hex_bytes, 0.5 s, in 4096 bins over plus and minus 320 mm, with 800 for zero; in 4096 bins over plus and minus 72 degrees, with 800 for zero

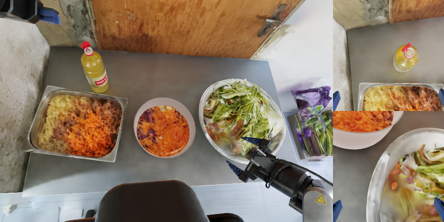R 374 666 123, -41 73 55, 52 -31 80, 101. L -255 383 370, 3 82 56, 100 1 -7, 101. Camera 876, 15 92 37, 99 -16 0

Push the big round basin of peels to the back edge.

7CB7528B198478D416000800800800800800800000
